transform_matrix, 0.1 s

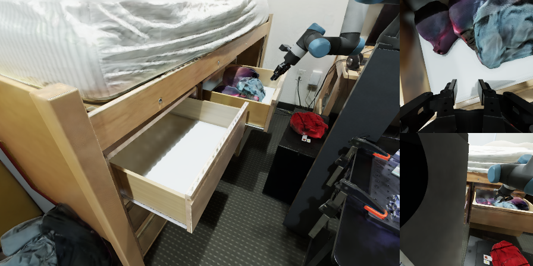R 431 -215 -414, 44 12 -89, -11 -98 -19, 32. Camera 105 899 -18, 49 -63 -60, -78 -62 2
matrix: 0.890 -0.106 0.445 0.431 -0.178 -0.976 0.124 -0.215 0.421 -0.189 -0.887 -0.414; gripper: 0.032

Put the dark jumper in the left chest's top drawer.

matrix: 0.826 0.305 0.474 0.519 0.204 -0.946 0.253 -0.170 0.525 -0.112 -0.844 -0.412
